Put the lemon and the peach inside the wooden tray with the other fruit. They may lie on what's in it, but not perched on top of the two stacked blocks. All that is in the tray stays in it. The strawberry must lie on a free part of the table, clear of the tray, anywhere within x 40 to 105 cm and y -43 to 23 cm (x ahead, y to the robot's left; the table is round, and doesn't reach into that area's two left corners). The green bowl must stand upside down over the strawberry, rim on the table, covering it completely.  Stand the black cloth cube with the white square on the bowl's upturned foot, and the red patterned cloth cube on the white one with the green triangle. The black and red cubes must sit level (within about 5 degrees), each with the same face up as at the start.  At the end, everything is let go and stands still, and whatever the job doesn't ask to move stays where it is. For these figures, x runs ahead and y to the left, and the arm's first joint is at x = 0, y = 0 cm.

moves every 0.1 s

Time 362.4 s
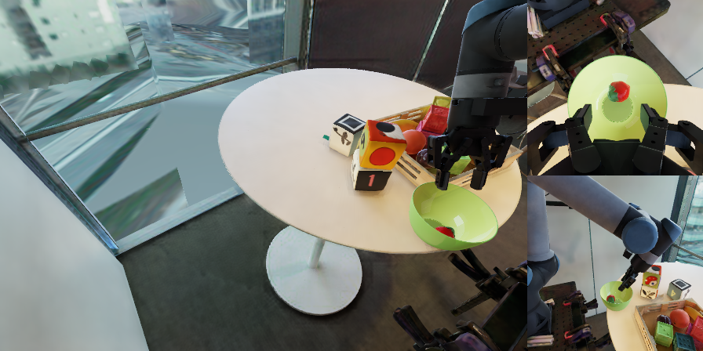C544 R591590336501587450400503503056

R501502499
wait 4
R500506497501502500500
R500511494502504500500
R500515492503505500500
R499510495503503500500
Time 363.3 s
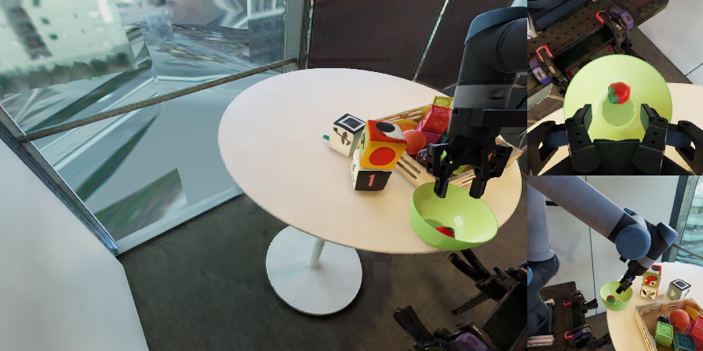C544 R592594334499588452400503507056

R499510495503503500500
R499510495503504501500
R499513493504505501500
R499509496503503500500
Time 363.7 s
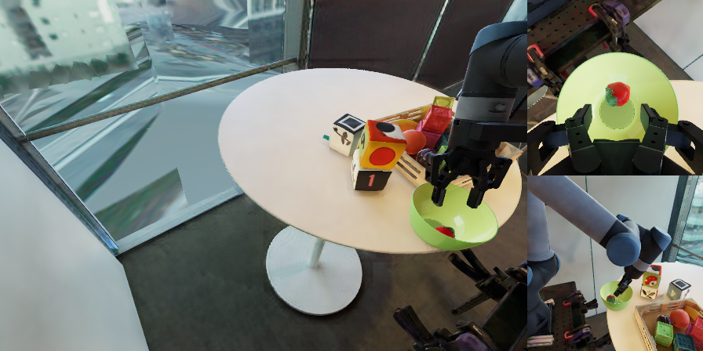C544 R591599332497589455401502511056

R499509495503503500500
R499510495503503500500
R499514493504505501500
R499510496503503500500
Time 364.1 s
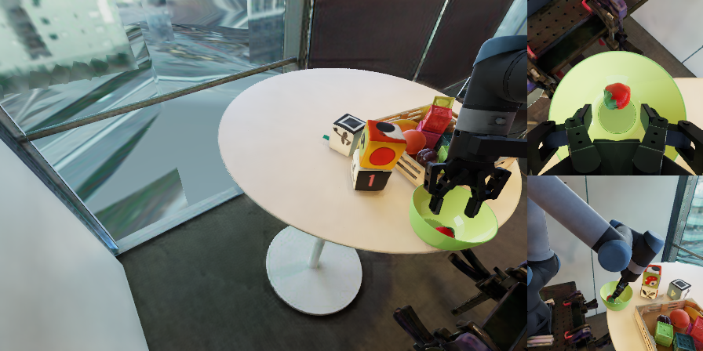C544 R591603330495591459401502516056

R499510496
R499510496
R499514494
R498510495
